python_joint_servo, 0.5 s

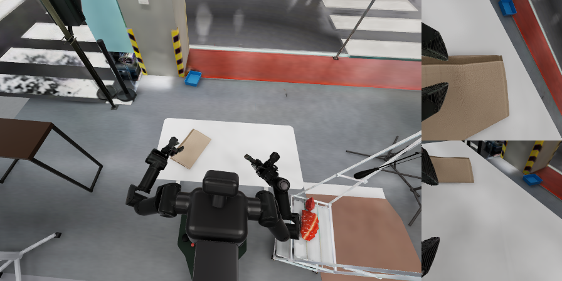R joints 14 -30 -17 -141 -133 34 -76, 377 -195 237, 60 35 -72, -38 -67 -64, 75. L joints -2 46 -3 -113 22 47 -22, 523 314 106, 69 -30 -66, -52 -84 -17, 34. Camera -181 28 1422, 50 3 -86, 9 -100 1
right.servo_j([0.243, -0.523, -0.296, -2.466, -2.320, 0.593, -1.330])
right.gripper.move(0.075)
left.servo_j([-0.030, 0.810, -0.056, -1.969, 0.378, 0.829, -0.391])
left.gripper.move(0.034)

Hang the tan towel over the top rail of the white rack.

right.gripper.move(0.074)
left.servo_j([-0.121, 0.790, -0.064, -1.771, 0.418, 0.802, -0.481])
left.gripper.move(0.035)
